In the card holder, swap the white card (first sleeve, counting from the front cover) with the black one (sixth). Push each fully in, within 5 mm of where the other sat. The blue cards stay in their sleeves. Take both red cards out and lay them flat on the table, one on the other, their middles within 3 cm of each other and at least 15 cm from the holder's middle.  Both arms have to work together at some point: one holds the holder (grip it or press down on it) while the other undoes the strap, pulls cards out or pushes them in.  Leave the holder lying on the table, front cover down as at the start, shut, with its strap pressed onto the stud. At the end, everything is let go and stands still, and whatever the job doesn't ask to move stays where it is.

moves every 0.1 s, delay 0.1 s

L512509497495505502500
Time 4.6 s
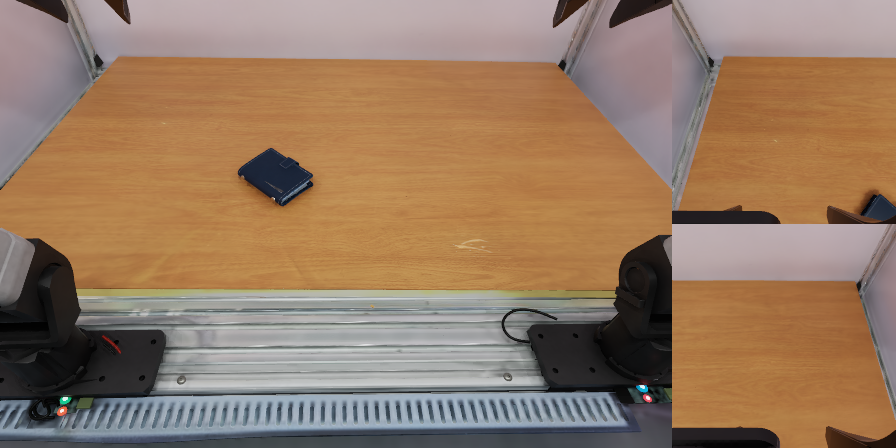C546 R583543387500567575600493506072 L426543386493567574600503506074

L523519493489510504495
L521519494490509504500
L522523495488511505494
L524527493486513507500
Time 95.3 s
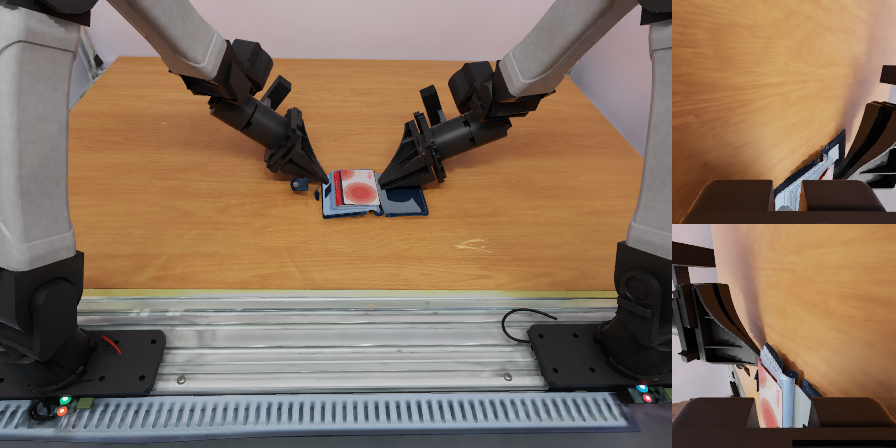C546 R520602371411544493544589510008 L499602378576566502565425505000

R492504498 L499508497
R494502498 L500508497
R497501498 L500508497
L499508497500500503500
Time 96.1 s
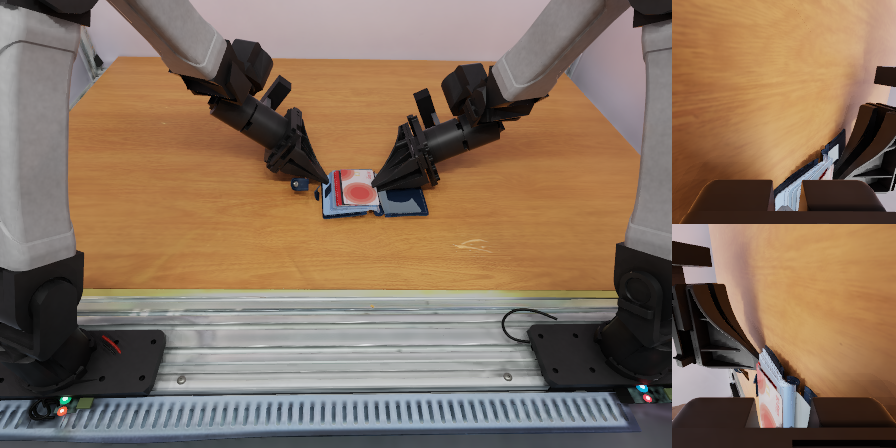C546 R518603371411545493544589509008 L499602378576566502565425505000

L499508497500500503500
L499508497500500503500
L499508497499500503500
L499508497499500503500
L500508497
R500501500500500500495 L499508497
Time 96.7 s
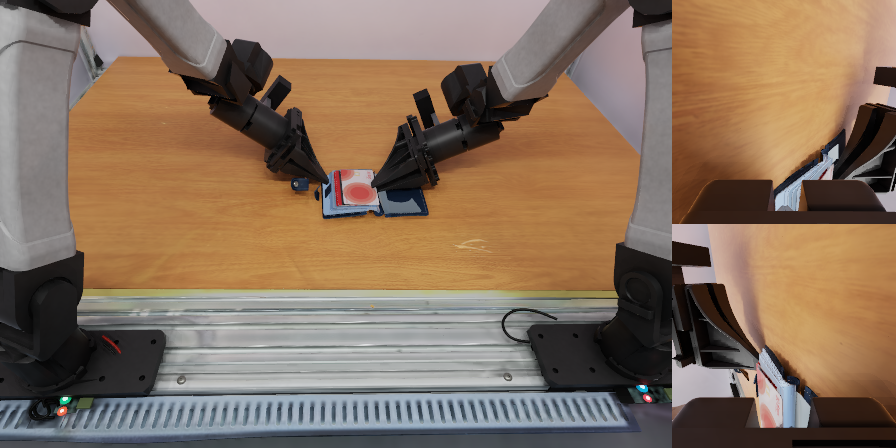C546 R518603371411545493544589508008 L499602378576566502565425505000

R500501500500500500495 L499508497
L499508497500500503500
L499508497500500503500
L499507497
R500501500500500499505 L499507497
R500501500 L499507497
L499507497
L500507497
L500507497
L500507497
L500507496
L500507497
L500507497
L500507497
L500507496
L500507497
L500507497
L500507497
L500507497
R502499500500499505500 L500507497
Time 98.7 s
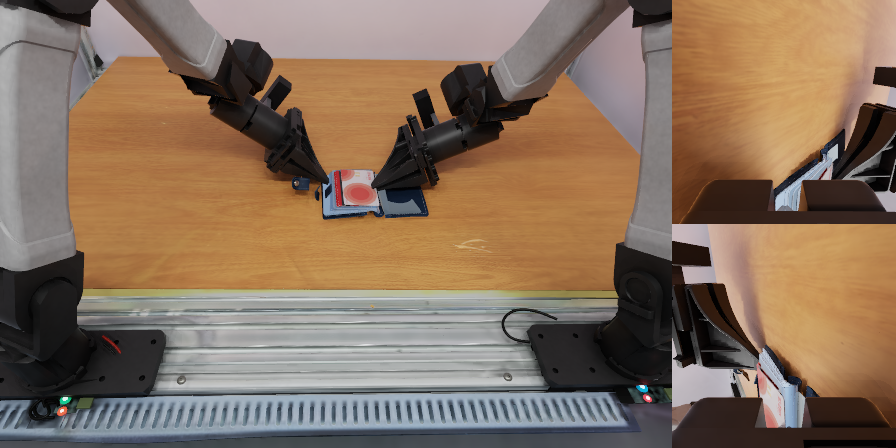C546 R518603371411545493544589508003 L499602378576565502565424505000

R503497501500499510500 L500507497
R508496501500500511500 L500507497
R512494500499500510500 L500507497
R516493499498501508500 L499507497
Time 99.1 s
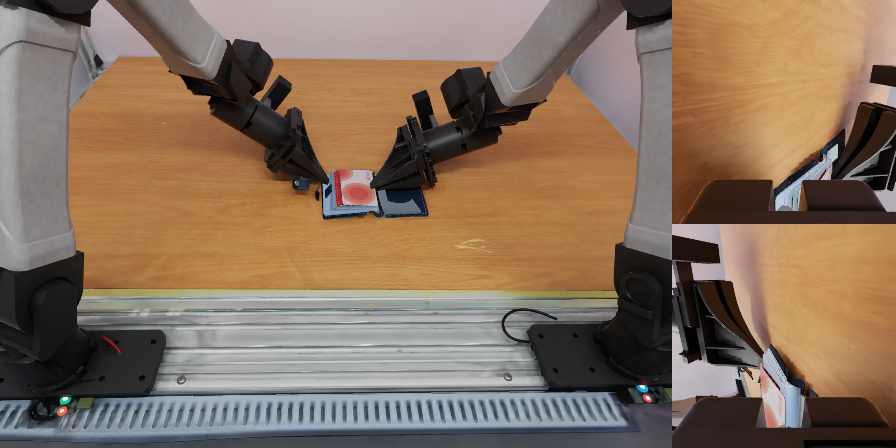C546 R517603371408539492539592510003 L499602378576565502565424505000

R518491500498501509500 L499507497
R522488500499500509500 L499507497
R525485500499500509500 L498507497
R524481503501500509500 L496506499
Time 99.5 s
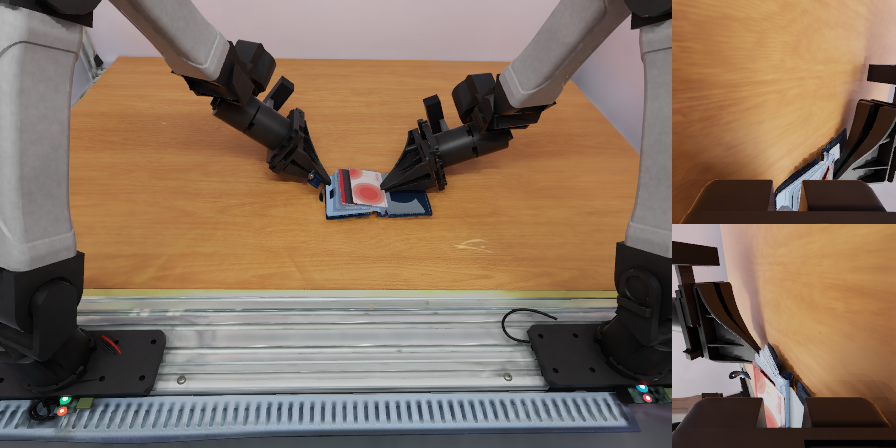C546 R522603370408538492537593505002 L500602378576565501565424505000

R515480506505499510505 L494506500500499503500
R511480509507499509500 L495506500500499503500
R511480511507500508500 L495506500500499503500
R511478512507500509500 L495506500500499503500
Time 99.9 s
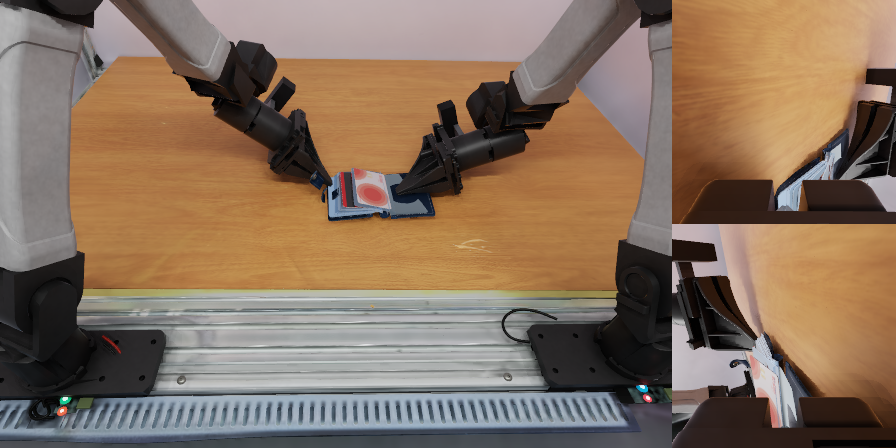C546 R527602368407536490536593502000 L501602377576565500565424505000

R510478514508500509500 L495506500500499503500
R509477514508500509500 L495506500500499503500
R509478514508500509500 L495506501
R509479514507501509500 L495506500
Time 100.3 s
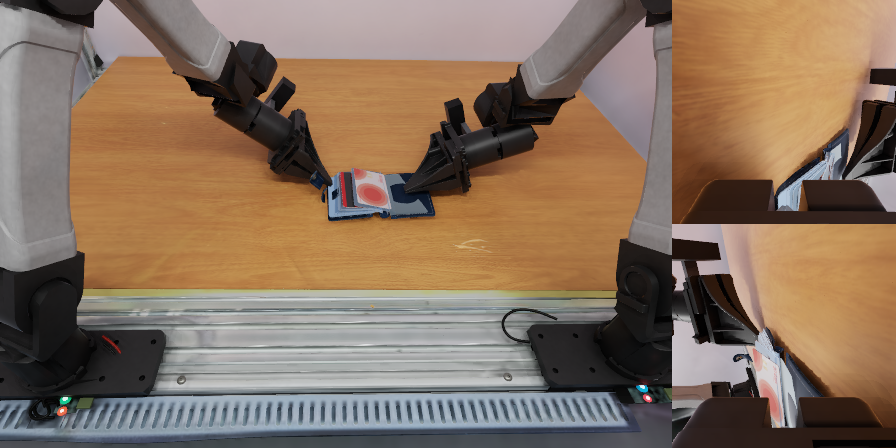C546 R530601368407535489535594501000 L501602377576565500565424505000

R506481514508501509500 L495506500
R504482513507501508500 L495506501
R502482512506501508500 L495506500
R502483512505501508500 L495506501
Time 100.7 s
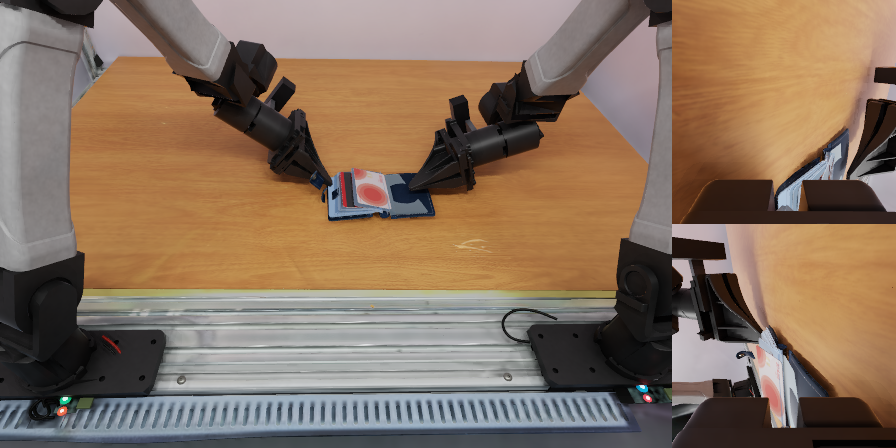C546 R532600368407534489534594504000 L501602377576565500565424505000

R502483513505501508500 L495506501
R502483513505502508500 L495506501
R501485510504502506500 L495506501
R500489505502501504500 L495506501
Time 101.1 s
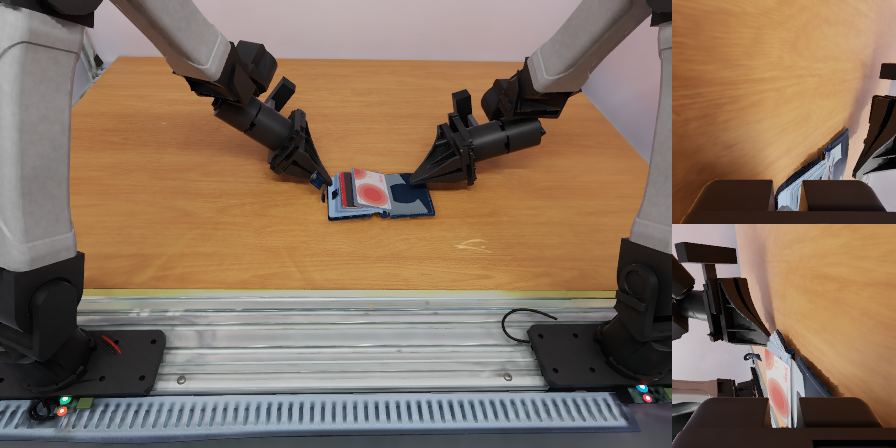C546 R532599370405531491531595507000 L501602377576565500565424505000

R499492502 L495506501
R500494502 L495505501
R500495502 L495506501
R500496502 L495506501
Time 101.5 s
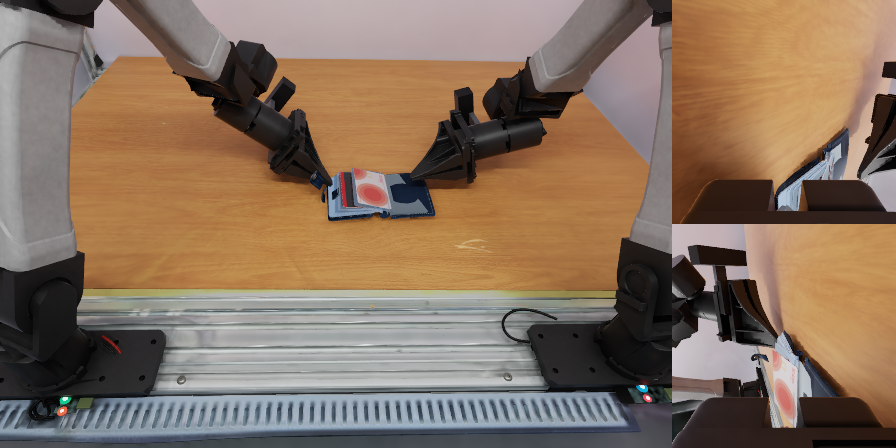C546 R532597371404528491528596507000 L501602377576565500565424505000

R500496502 L495505501
R500497502 L495506501
L495506501
L495506501
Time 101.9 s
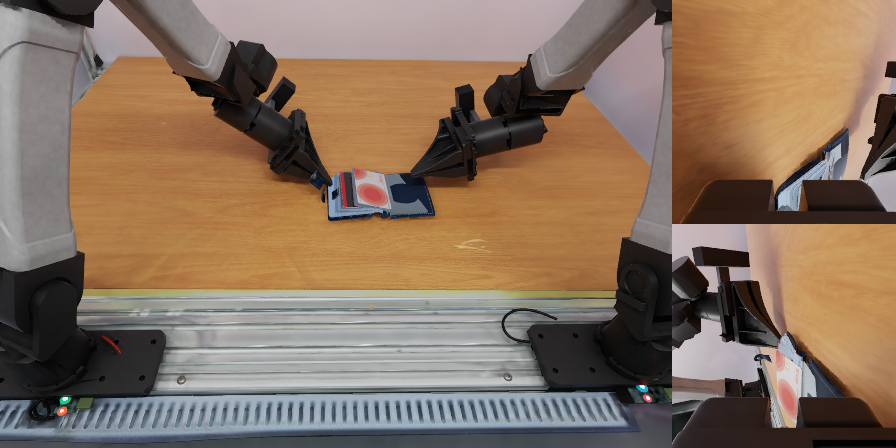C546 R532596371404528492528596507000 L501602377576565500565424505000

L495506501
L495506501
R512495500500500494514 L494502499500499503490
R524488500501500488507 L493499498
R534486502506499483500 L493498499
R537488504511497481500 L494498499
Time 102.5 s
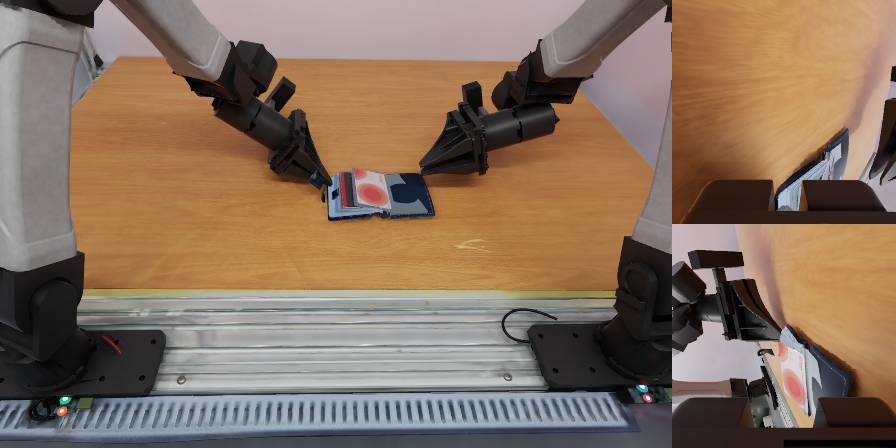C546 R536591370406533491534594499006 L500602377576565500565424505000

R538492502511496479510 L494494499
R538494500509496478507 L495489499
R527501499507496484500 L496483500
R515506499505496490500 L497478501
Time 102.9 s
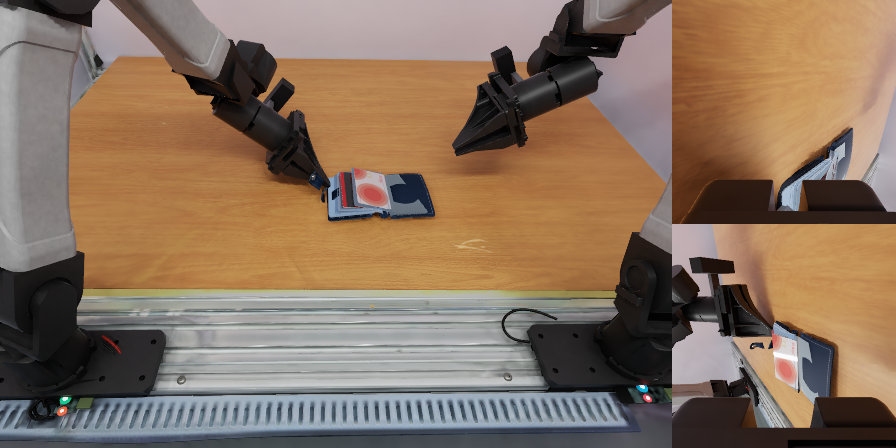C546 R548584372414550494550586505010 L499603376574567500567426507000

R506509496502496494500 L508473500503500502514
R503508494499497497500 L519466499504500503510
R502506495499497498500 L529461499505500505518
R501505495499498498500 L532461497503500506507
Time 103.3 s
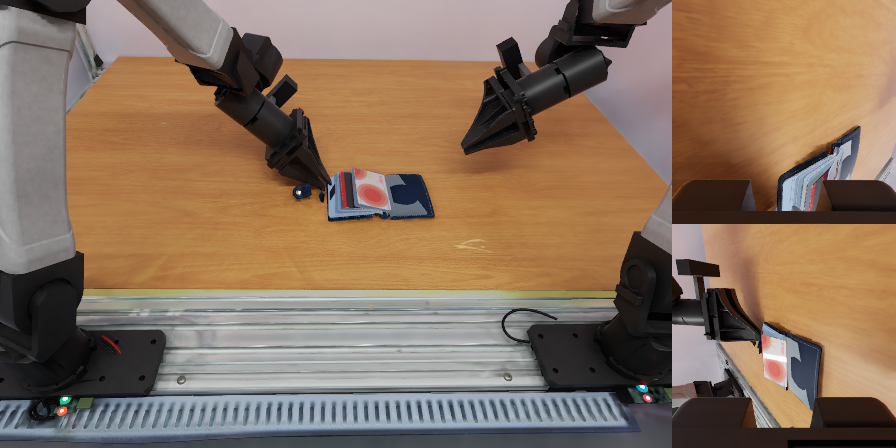C546 R550585373417555494555583509010 L500602374566575499575434508013

R501505498 L536456499504500503516
R500504498 L536455499503500500509
R500503498 L533454504504498496506
R499502499 L527456508504498493500
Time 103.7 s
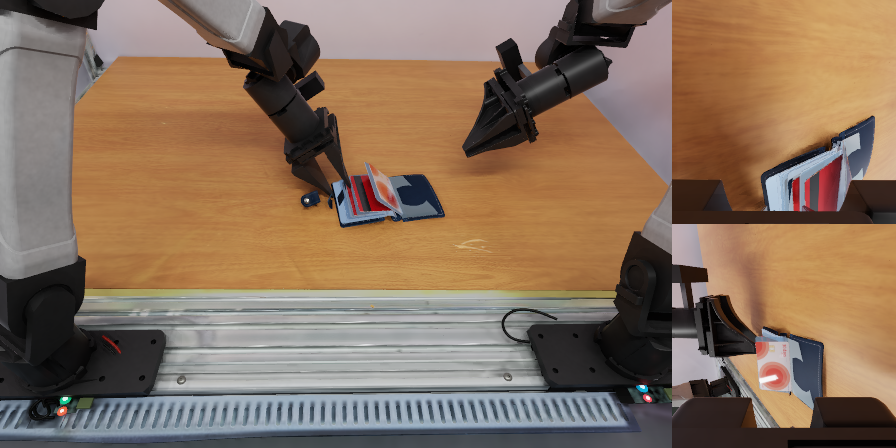C546 R551585372418557494556582510010 L506600371553585497585447506030

R499502499 L524457508503497492509
R500502499 L524457507503498492509
L526456506503498491505
L527457505502499491500
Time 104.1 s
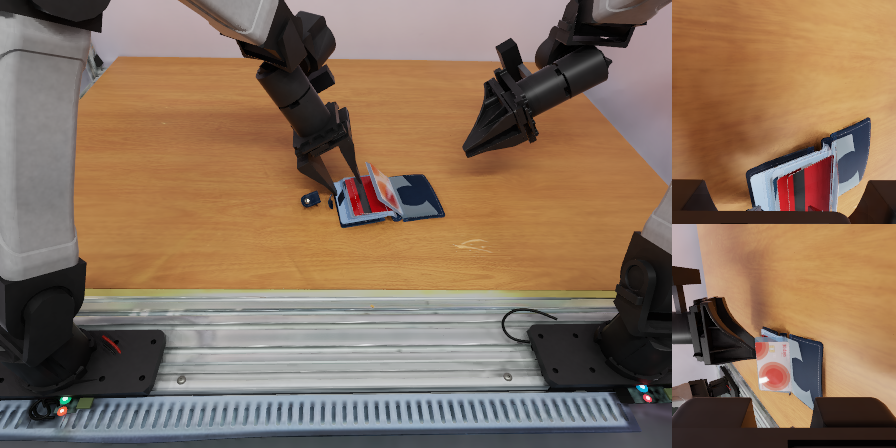C546 R551585372418557494556582511010 L508599370548588498588452506040

R499501499 L526458505502499491500
L526458505502499490500
L525461504501499490500
L522464504500499490500
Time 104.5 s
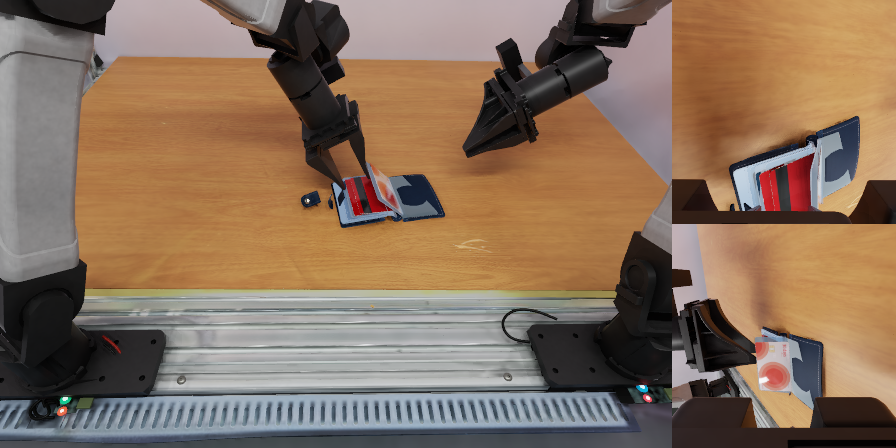C546 R551585372418557494556582511010 L511596370545589499589455505040

L520466505500499489500
L519468505500499488500
L518470503500499488500
L518470503500499488500
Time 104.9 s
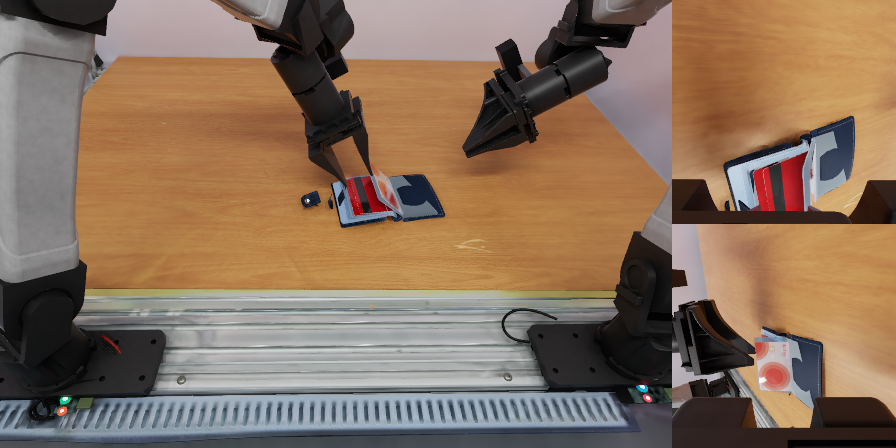C546 R551586372418557494556582511010 L511595371545589500589455505040

L518470503500499489500
L517470502500500489500
L515473501500501490500
L510480498500501492500
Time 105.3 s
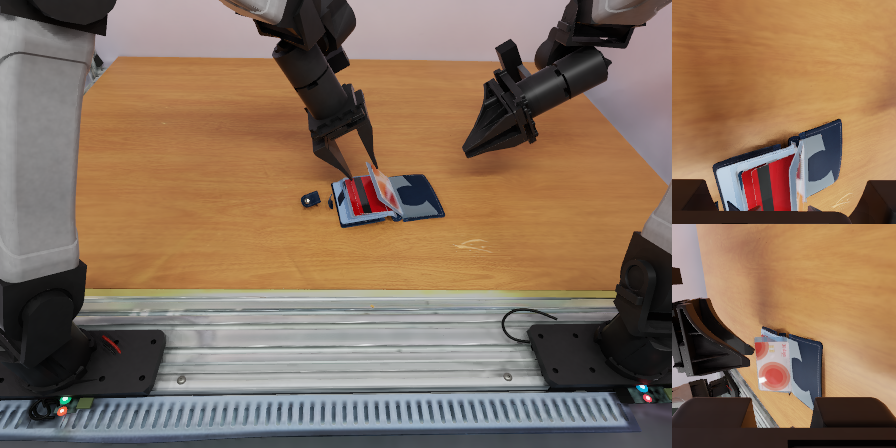C546 R551586372418557493556582510010 L514592372548588500587452507040

L506484498500501494500
L503489498501501496500
L501494498
hold
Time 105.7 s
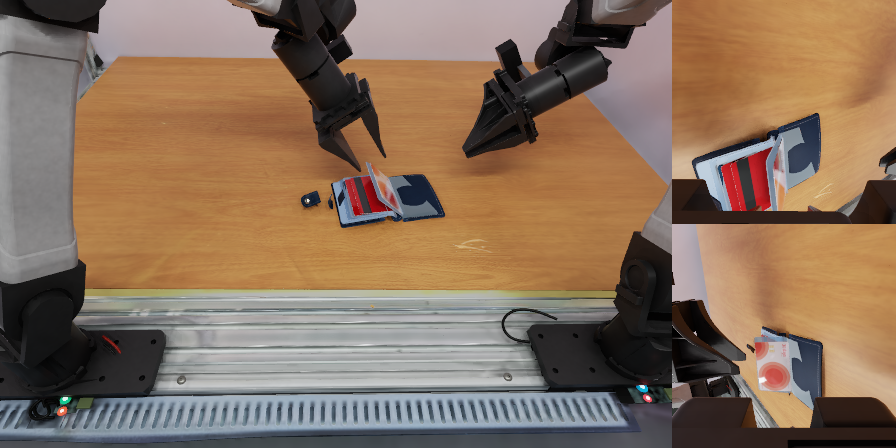C546 R551586372418557493556582510010 L516587372554584500584446507040

L498503499
L498504499
L498504499
L498504499
L498504499
L498504499
L498504499
L498504499
L498503499
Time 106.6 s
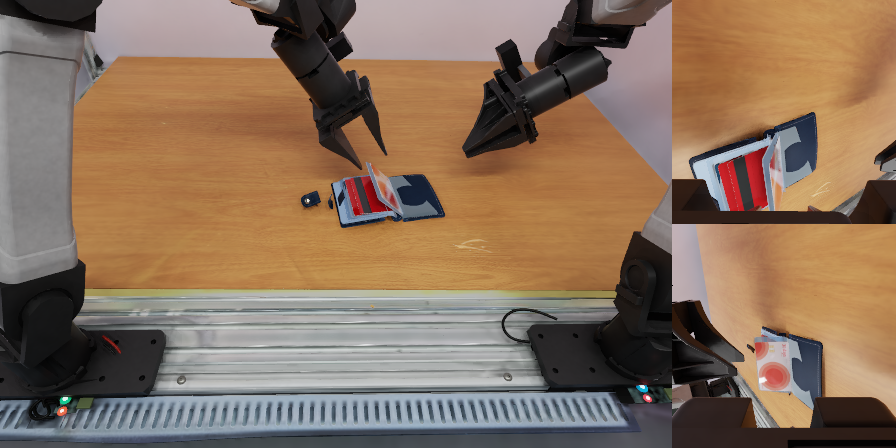C546 R551586372418557493556582510010 L516586372554584500584446506040

L499502500
hold
hold
L504499498500498501500
L508498495500496501500
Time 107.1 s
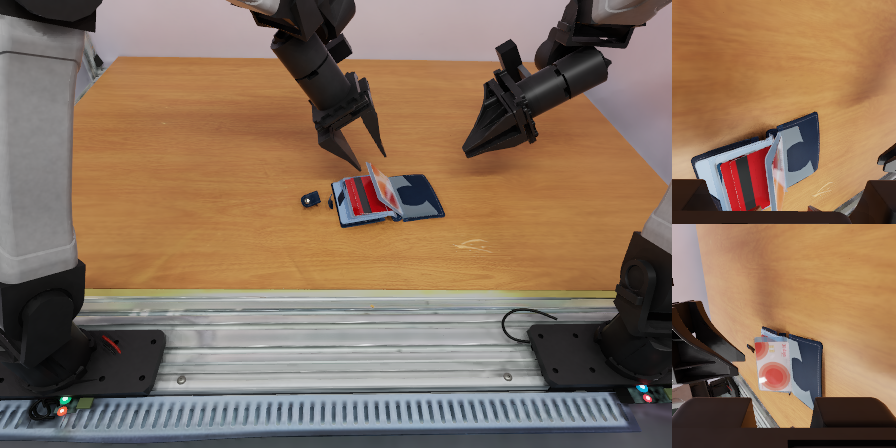C546 R551586372418557493556582510010 L516587371554584500584446507040

L512496493500494500500
L513494492499492500500
L515493497499493500500
L517495502499495500500
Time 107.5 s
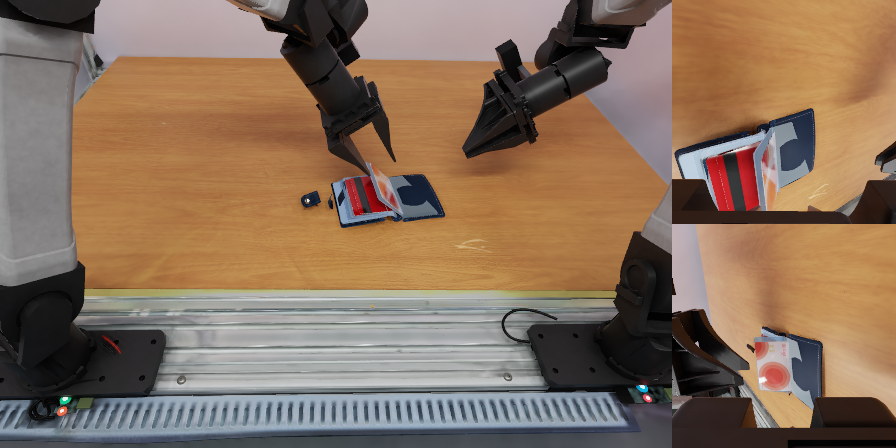C546 R551586372418557493556582510010 L520587369553585502584447509040

L520496506500496500500
L523497509501497499500
L517506508
L509517506
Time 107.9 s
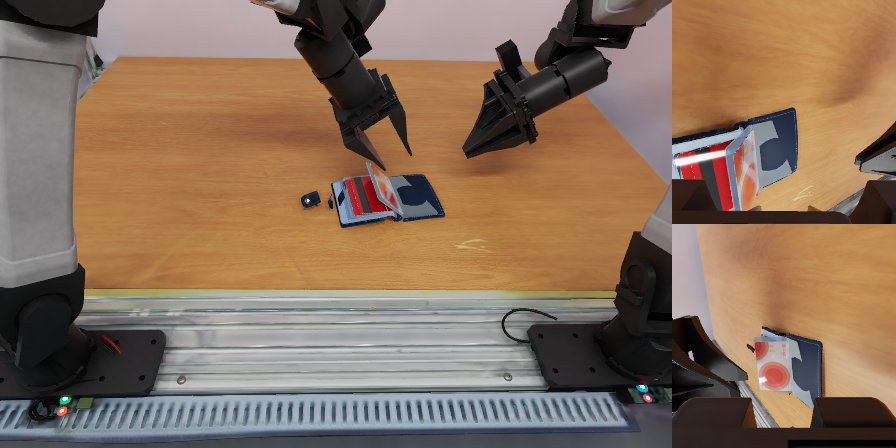C546 R551586372418557493556582510010 L525584369554584505583446510040

L504522506498498502500
L502523504498499502500
L499524502497499502500
L496527499496499503500
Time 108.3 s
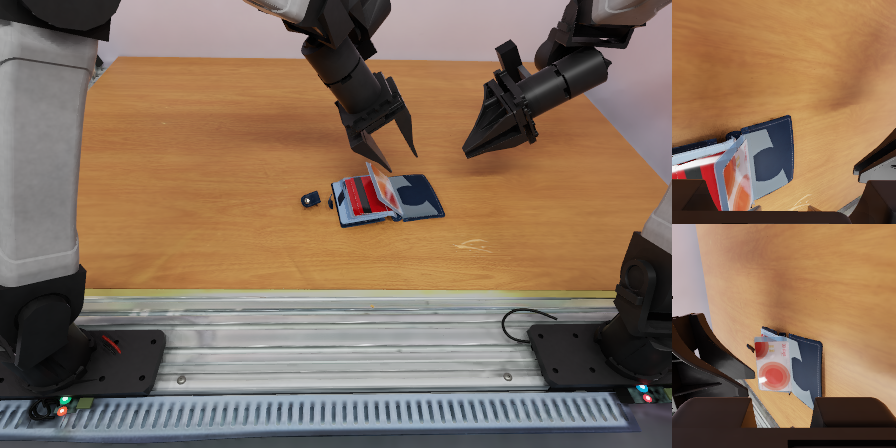C546 R551586372418557493556582510010 L527586370555583507583444510040

L493529498496499503500
L492530498496499503500
L493528498496499503500
L493526499495499503500
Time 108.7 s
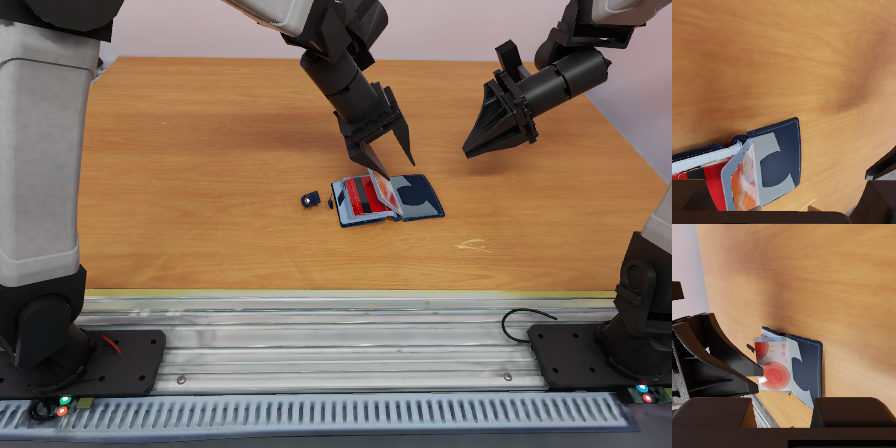C546 R551586372418557493556582510010 L527590370555583507582444510040

L494524499496499503500
L494524499496499503500
L490521499496499503500
L487519499496499503500
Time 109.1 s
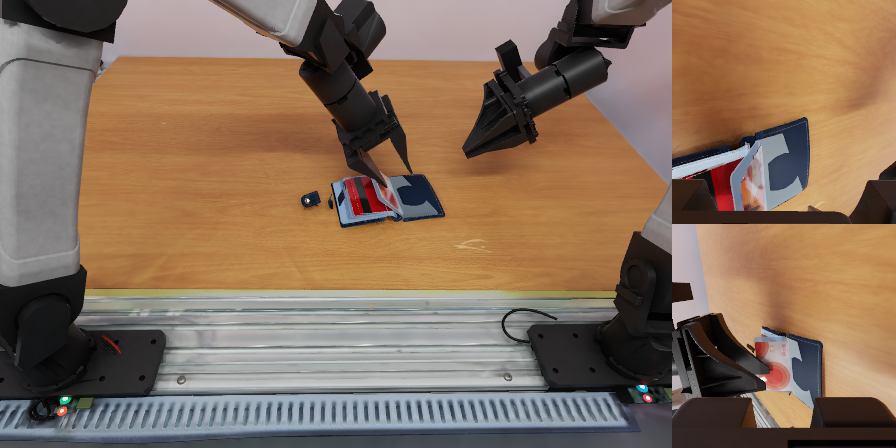C546 R551586372418557493556582510010 L526593369555583507583445510040

L484517499496499502500
L483513501497500502500
L481510500
L479510500
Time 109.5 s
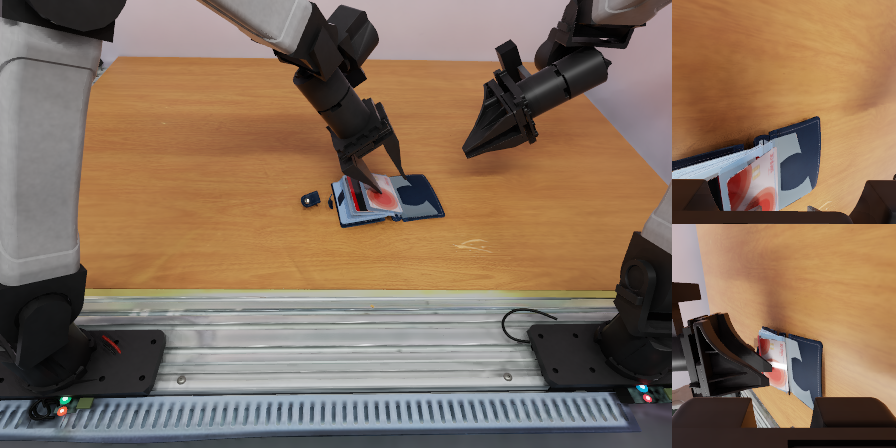C546 R551586372418557493556582510010 L524595368555583505583445512039

L482506501
L486501501
L489497501
L489495502
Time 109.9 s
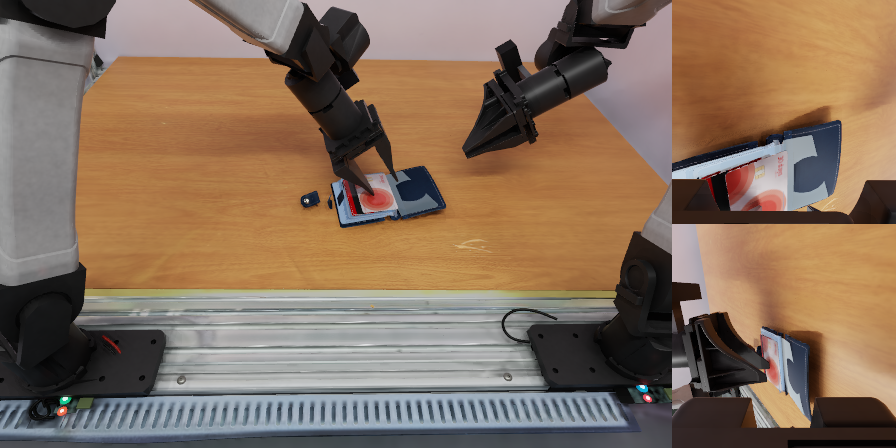C546 R551586372418557493556582510010 L521596368554584504583446513039

L498491504
L506487506
L513482508
L519479512503499498500
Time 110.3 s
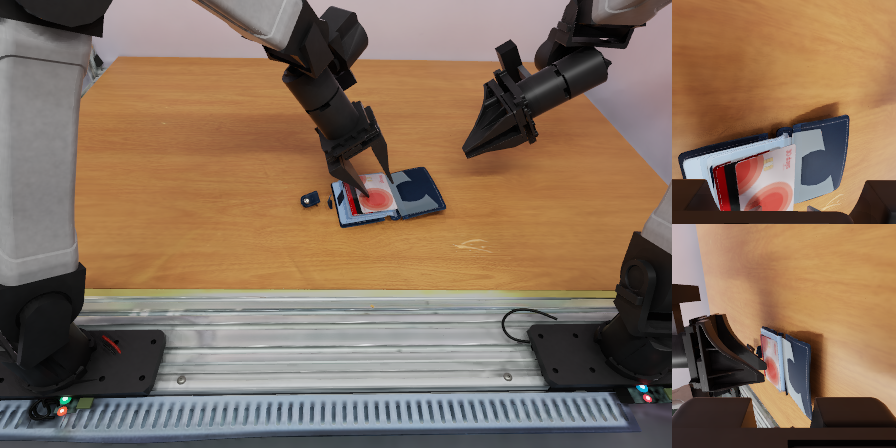C546 R551586372418557493556582510010 L519595367552586502585449514039

L516485509502499498500
L510493505
L504499504
L503500504
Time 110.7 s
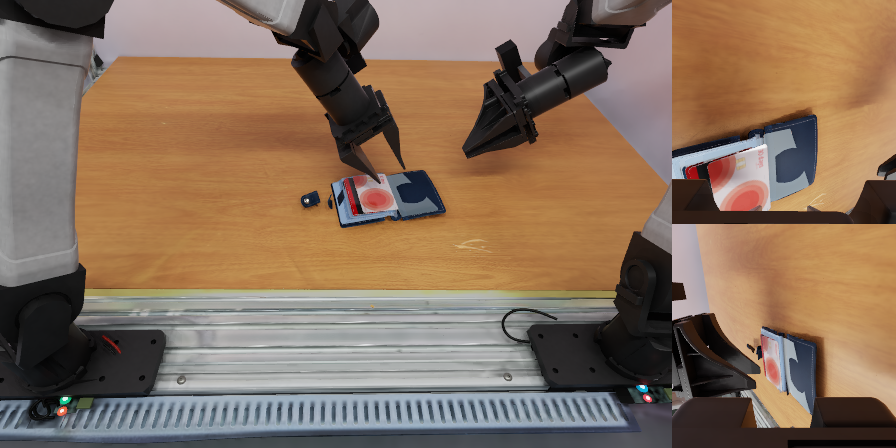C546 R551586372418557493556582510010 L523590369553584505584447512039

L503500504
L503501504
L502503502
L500505501
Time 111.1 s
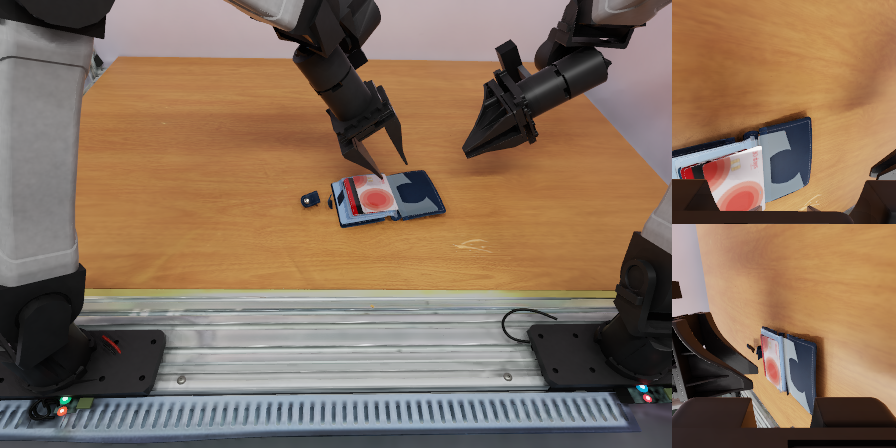C546 R551586372418557493556582510010 L524589370554584505583446512039

L499505500
L499503500
hold
hold
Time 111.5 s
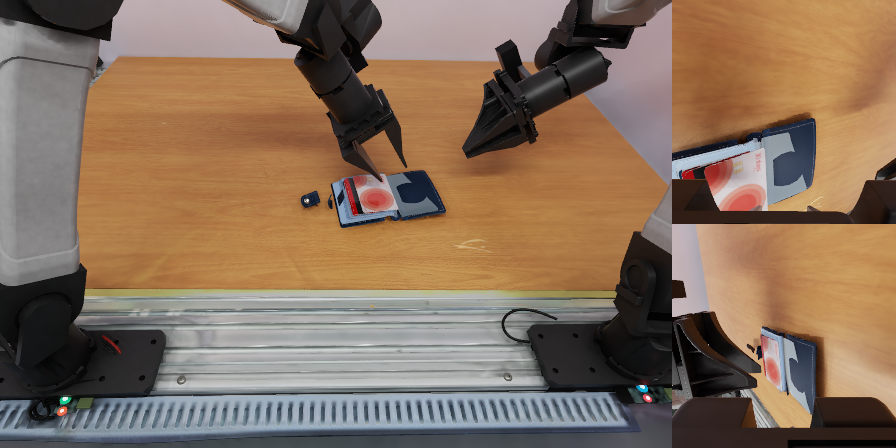C546 R551586372418557493556582510010 L524590370553585504584447513039

hold
L502504501
L504509501
L507513501
L508514501
L507509499
L505504499
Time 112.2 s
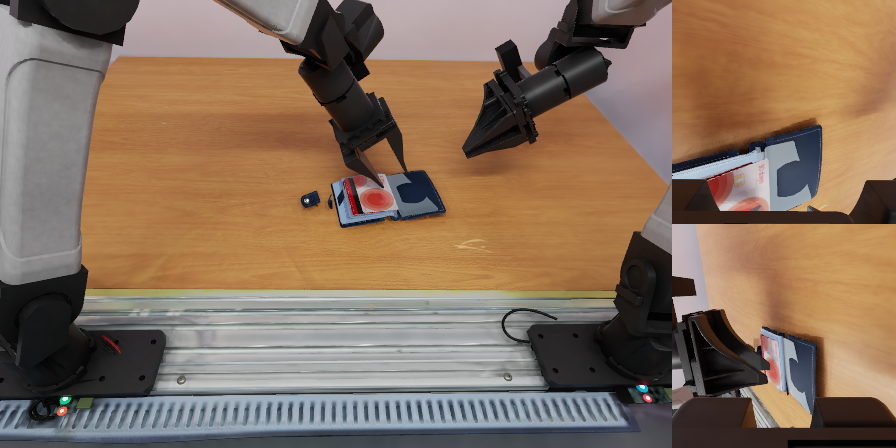C546 R551586372418557493556582510010 L525594370552585504584448514039

L503503500
L503505500
L502507499
L501510498
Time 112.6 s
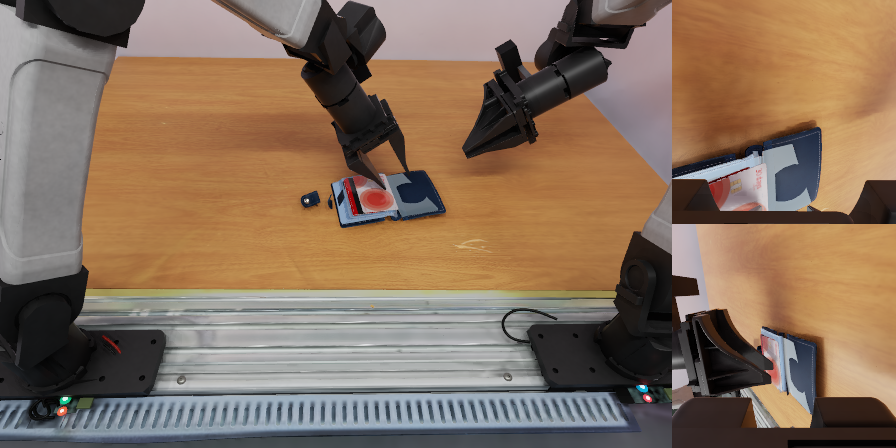C546 R551586372418557493556582510010 L526595371553585505584447513039

L500512497
L499514496
L500512495
L501511494
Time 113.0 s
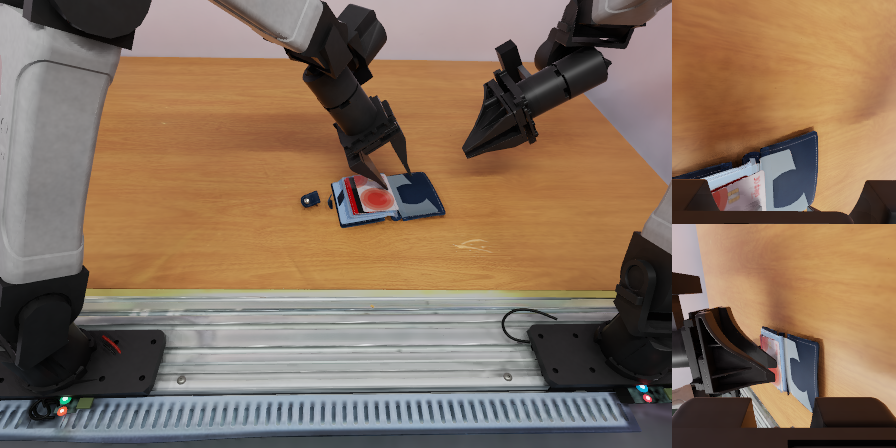C546 R551586372418557493556582510010 L527596372554584506583446513039

L503511494
L505511495
L506510495
L506509495
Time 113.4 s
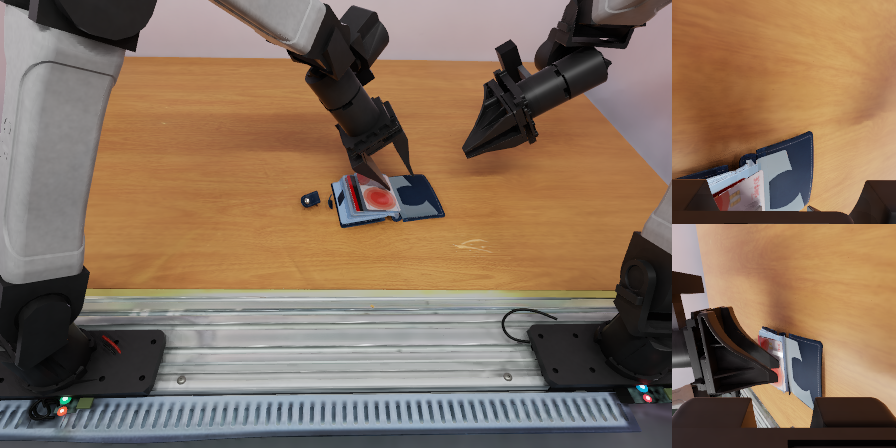C546 R551586372418557493556582510010 L528596372554584506583446513039

L505503495
L504497496
L503490496
L504486499
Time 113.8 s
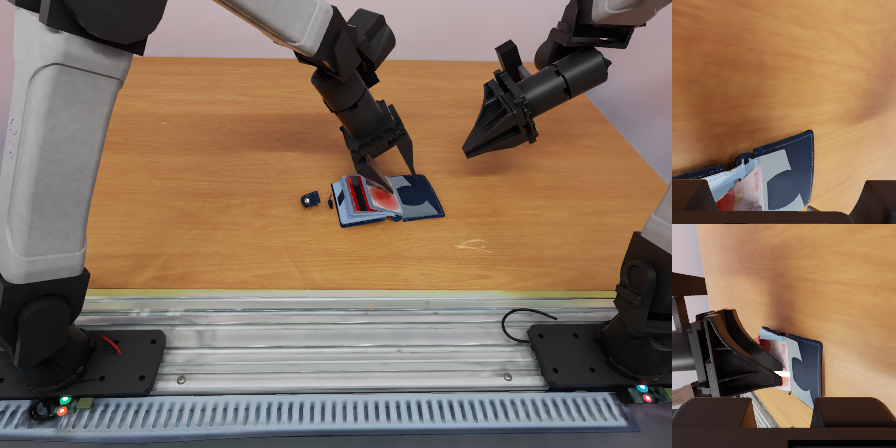C546 R551586372418557493556582510010 L529597371553585504584447513039

L499486499
L495486499
L491486498
L493485498
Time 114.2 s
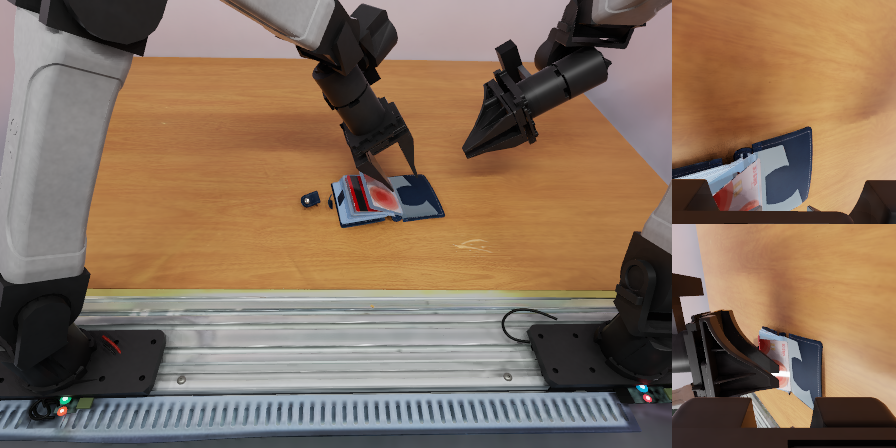C546 R551586372418557493556582510010 L529596370552586503585449514039

L492484496502501498500
L489483496502501498500
L487484496
L486484497
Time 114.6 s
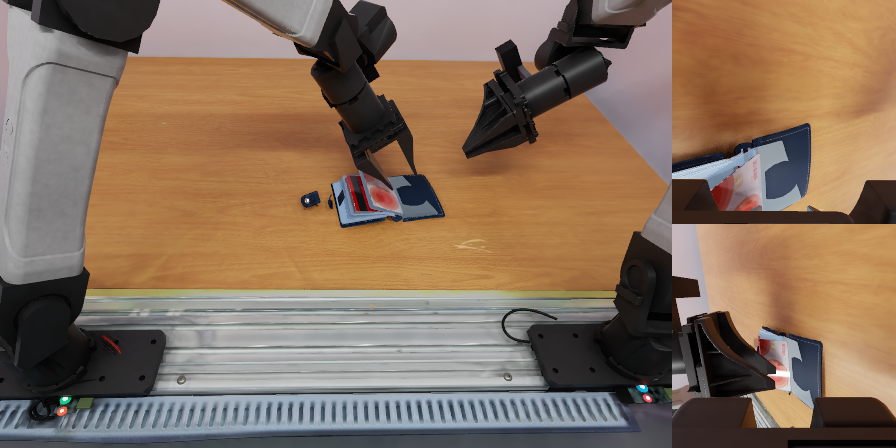C546 R551586372418557493556582510010 L528594370552586503584448514039

L486485497
L488487496502502498500
L491488496502502498500
L493489495501502498500
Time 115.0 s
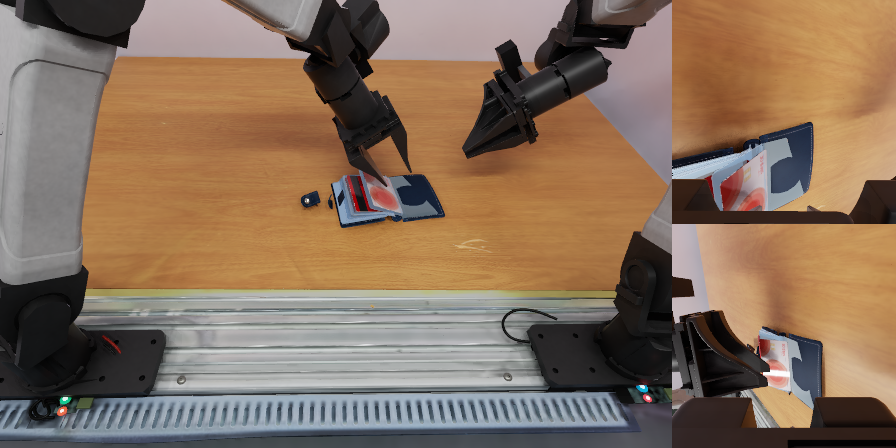C546 R551586372418557493556582510010 L526593370552586504584449515039

L494489496501502498500
L494489496501502498500
L494489496502502498500
L495490497502502498500
L498494498
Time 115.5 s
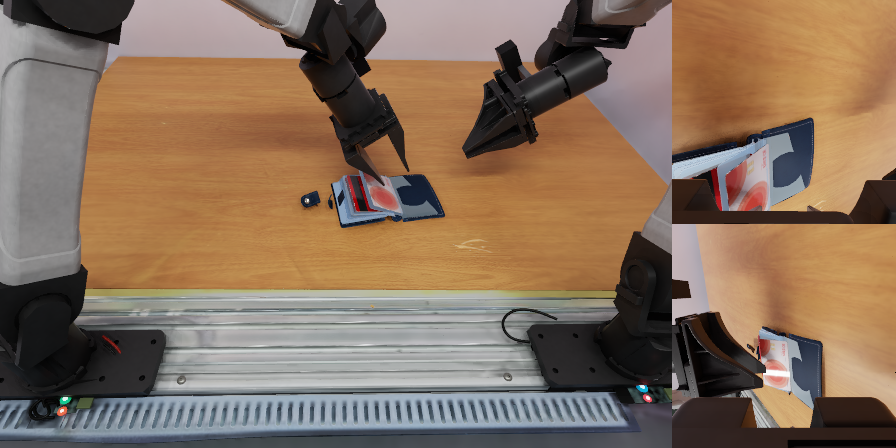C546 R551586372418557493556582510010 L525591369552585504584448514039

hold
L499502499
hold
hold
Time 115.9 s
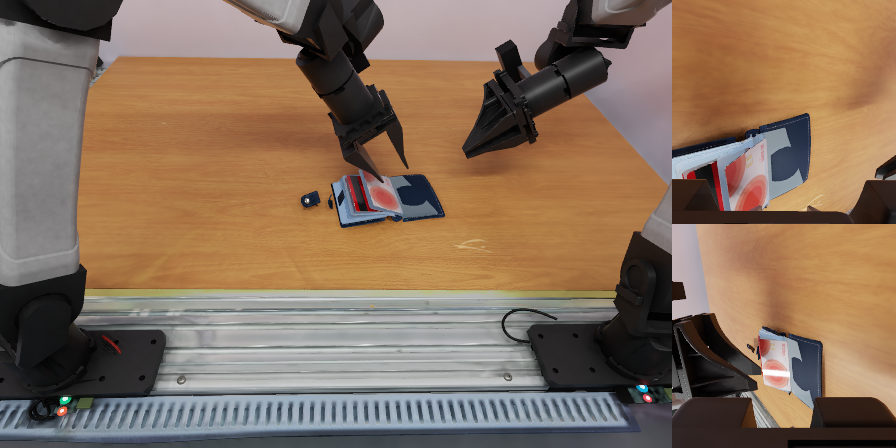C546 R551586372418557493556582510010 L524590369553585504584447512039

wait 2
L504507501
L507514502
L505517500
L501522497497499502500
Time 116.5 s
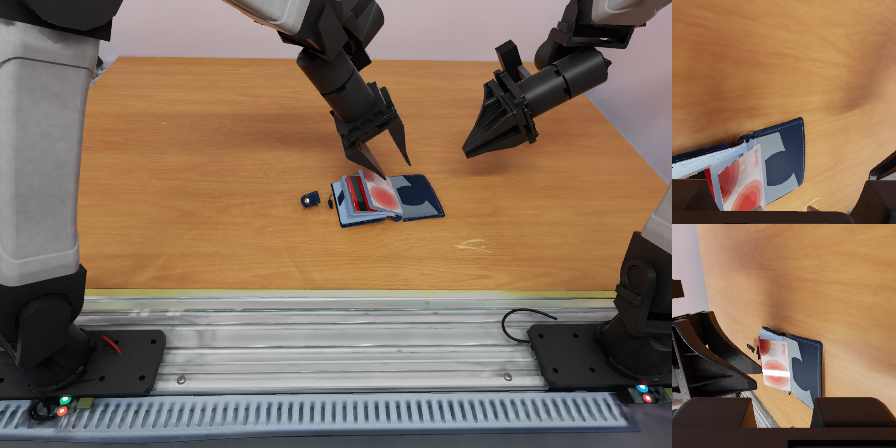C546 R551586372418557493556582510010 L525589370555583507583445511039

L499525495496500503500
L499526495496500504500
L499526495496500503500
L499527495496500503500
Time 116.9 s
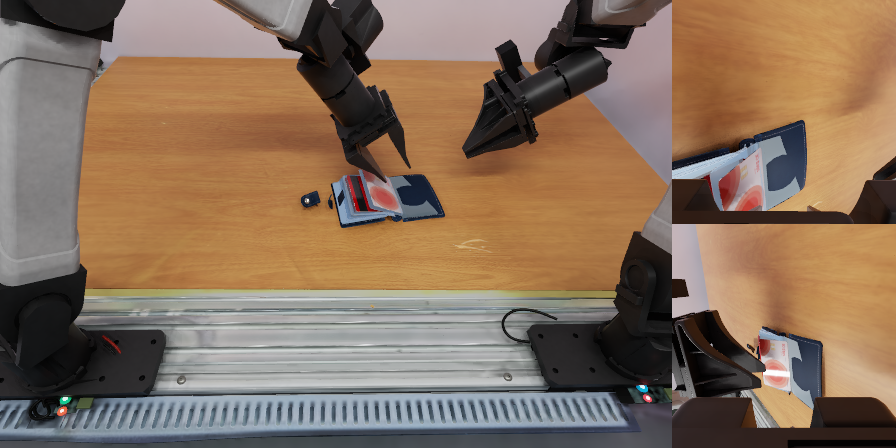C546 R551586372418557493556582510010 L526591371555583507582444510039

L497525495496499504500
L495522495496500504500
L494520495496500503500
L493519496496500503500
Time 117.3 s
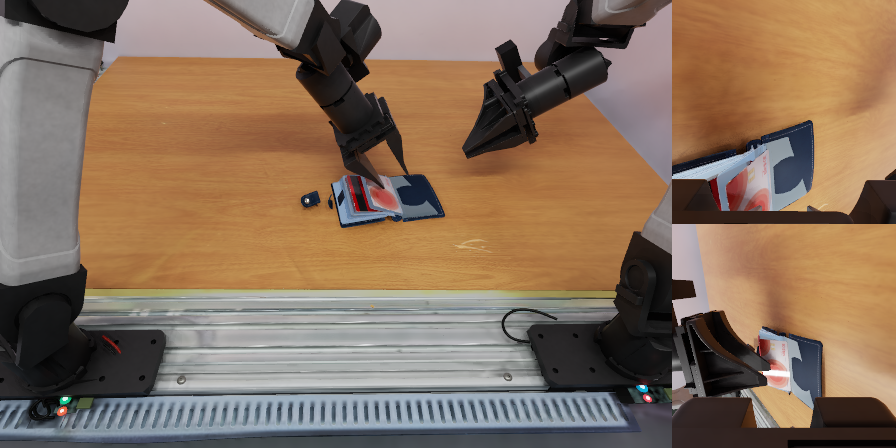C546 R551586372418557493556582510010 L525594370555583506583445511039

L490517497497500503500
L489515497497500502500
L486515497498500503500
L483515497498499504500
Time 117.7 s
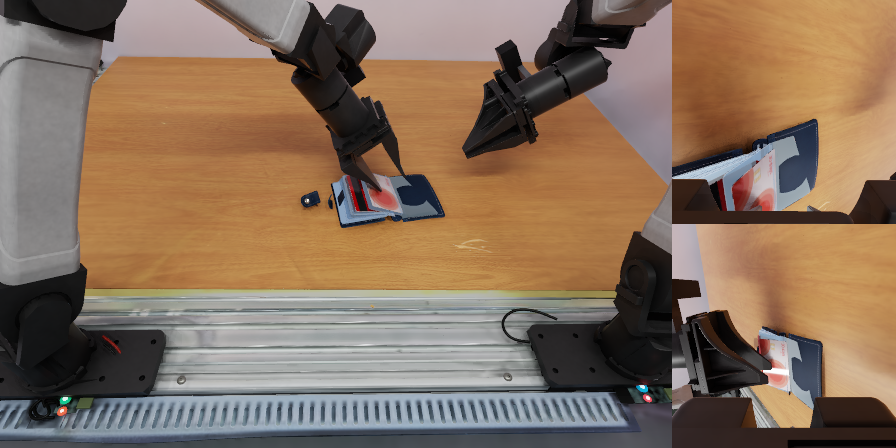C546 R551586372418557493556582510010 L524595369556582505582444511039

L482514496499499505500
L482513497499500505500
L487508497500500505500
L490504498500500505500
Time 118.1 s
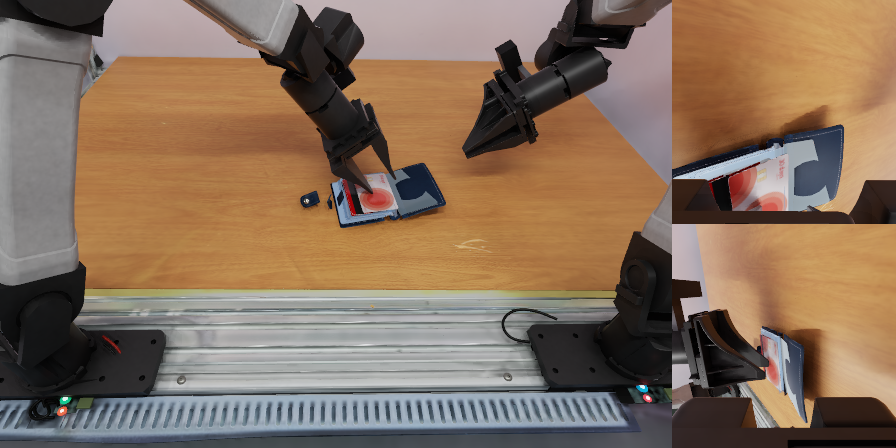C546 R551586372418557493556582510010 L520595369557582504582443512039

L492501498500499505500
L494497499500499504500
L502493501
L510490504
